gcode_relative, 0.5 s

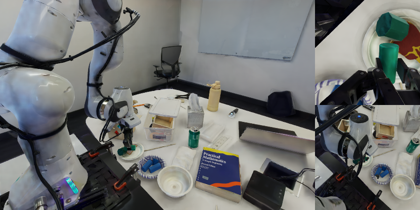R 331 116 75, 0 0 -100, 72 69 0, 28. Camera -16 -470 649, 63 65 -44, 71 -70 -2

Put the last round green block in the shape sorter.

G91 G1 X11.6 Y32.6 Z68.7 A0.2 B0.0 C18.4 S0.0
